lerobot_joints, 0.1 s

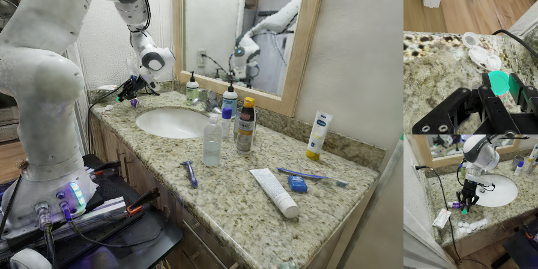R joints 14 34 18 -106 44 115 16, 415 438 62, -54 56 -62, 40 83 40, 29. Camera -99 -579 382, 67 60 -44, 67 -74 3
{"j1.pos": 13.8, "j2.pos": 33.8, "j3.pos": 17.8, "j4.pos": -105.8, "j5.pos": 44.2, "j6.pos": 115.3, "j7.pos": 16.3, "grip.pos": 33}

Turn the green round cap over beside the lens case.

{"j1.pos": 6.5, "j2.pos": 32.8, "j3.pos": 22.2, "j4.pos": -110.8, "j5.pos": 49.4, "j6.pos": 115.5, "j7.pos": -14.4, "grip.pos": 0}
